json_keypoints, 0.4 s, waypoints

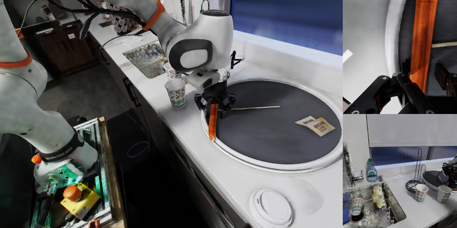R 529 -111 222, 0 0 -100, 81 -58 0, 41. Camera 264 -495 676, 19 71 -67, 90 -40 -16
{"arm": {"points": [528.4, -111.4, 342.5, 503.8, -93.4, 222.5, 553.5, -128.9, 222.5]}}

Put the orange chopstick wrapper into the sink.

{"arm": {"points": [530.9, -111.8, 340.2, 522.2, -106.3, 220.3, 538.4, -118.0, 220.2]}}
